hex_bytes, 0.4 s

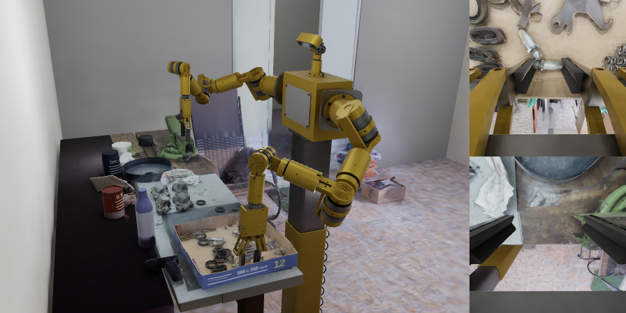R -261 703 2179, -3 100 -4, -34 3 94, 91. L 47 848 1237, -7 100 -3, 92 8 38, 40. Camera 869, 0 34 94, 100 0 0

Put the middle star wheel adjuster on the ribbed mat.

8008008008008008000008BD7DF52C8017FD7F69CB
